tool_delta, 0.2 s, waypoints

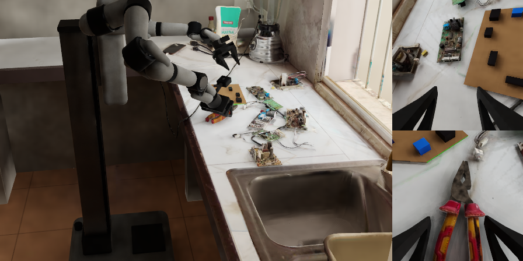R 103 797 1725, 39 73 56, 82 0 -58, 67. L 162 730 2071, 50 60 -63, -87 33 -37, 50. Base. Camera 814, 0 45 89, 100 0 0

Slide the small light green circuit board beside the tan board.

R500500500500500500501 L505493501502501490499 B500500500
